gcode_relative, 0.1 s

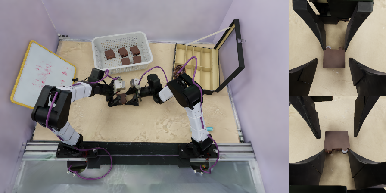R 295 74 23, -13 97 -20, 99 13 0, 57. L 289 108 53, 13 -79 -60, -99 -17 0, 78. Camera -186 12 975, 46 -4 -89, 0 -100 4

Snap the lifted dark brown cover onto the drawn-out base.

T1 G91 G1 X0.0 Y0.0 Z0.0 A0.0 B0.0 C0.0 S15.4
T2 G91 G1 X-1.4 Y0.5 Z-7.5 A0.5 B1.3 C0.0 S77.5
